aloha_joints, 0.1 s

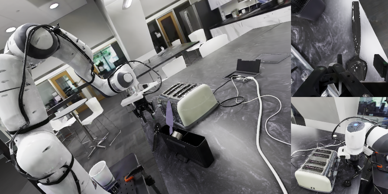R joints 25 15 15 -132 -14 136 -6, 378 295 127, -7 -18 -98, -82 57 -5, 57. Camera 304 -536 522, 14 94 -30, 84 -27 -47
[0.431, 0.262, 0.260, -2.304, -0.243, 2.373, -0.102, 0.65]

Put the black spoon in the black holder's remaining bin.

[0.425, 0.328, 0.269, -2.261, -0.224, 2.402, -0.154, 0.64]
